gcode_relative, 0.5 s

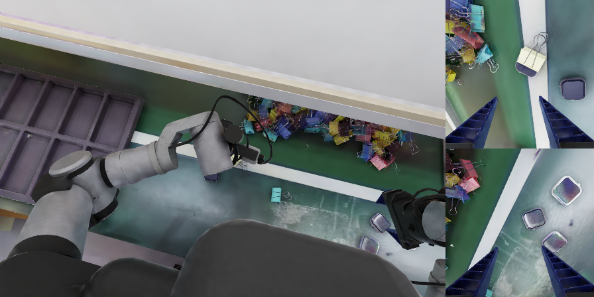R 307 -367 99, 21 -5 -98, -85 -50 -16, 71. L 404 99 65, 31 -5 -95, -94 12 -32, 68. Camera 130 26 876, 31 8 -95, 25 -97 0

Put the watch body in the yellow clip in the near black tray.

T1 G91 G1 X-25.4 Y-25.3 Z-2.6 A4.8 B8.2 C-10.6 S70.2
T2 G91 G1 X-6.4 Y-25.0 Z-5.5 A12.6 B7.7 C-11.3 S67.7
